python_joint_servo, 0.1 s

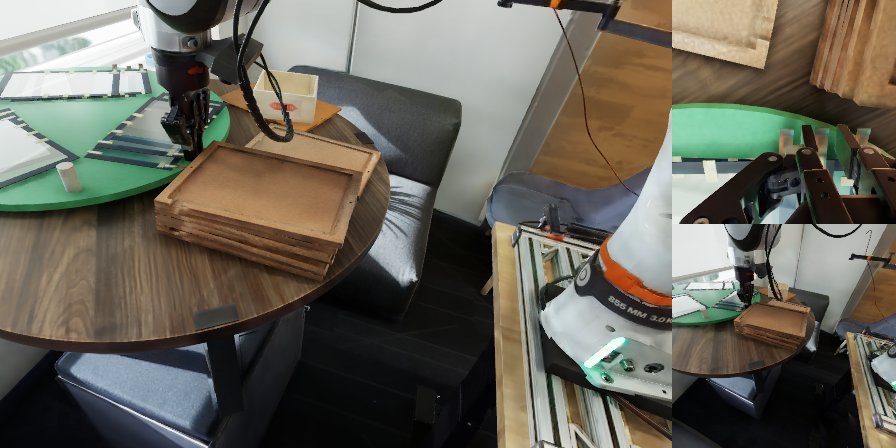R joints 2 32 1 -94 -1 127 -14, 686 33 45, 0 0 -100, -28 96 0, 22. Camera 295 485 391, 21 -74 -65, -93 -36 12
arm.servo_j([0.033, 0.554, 0.014, -1.634, -0.011, 2.210, -0.243])
arm.gripper.move(0.022)

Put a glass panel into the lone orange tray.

arm.servo_j([0.034, 0.556, 0.014, -1.631, -0.013, 2.209, -0.242])
arm.gripper.move(0.020)
